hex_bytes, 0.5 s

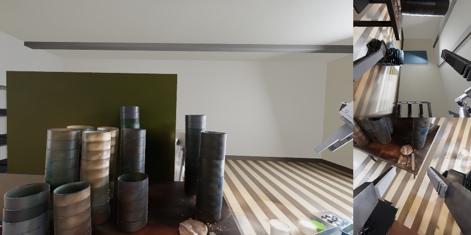R 367 78 403, -26 73 63, 92 0 38, 51. L -39 509 195, 60 0 80, 0 -100 0, 92. Base. Head 0 2. Camera 624, 0 4 100, 100 -3 0

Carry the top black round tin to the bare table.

9277F86CD7FB80A7ED7557FB98F80080680B7DC000800800800800800
